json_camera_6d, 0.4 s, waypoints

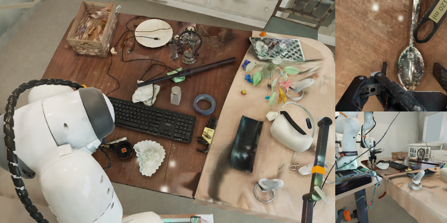R -357 173 1089, 0 45 89, 33 84 -42, 74. Camera 1065, 0 -45 -89
{"arm": {"position": [-0.357, 0.173, 1.089], "rotation": [0.943, -0.300, 0.146, 0.333, 0.842, -0.425], "gripper": 0.074}}

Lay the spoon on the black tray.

{"arm": {"position": [-0.356, 0.173, 1.089], "rotation": [0.943, -0.299, 0.146, 0.332, 0.843, -0.424], "gripper": 0.034}}
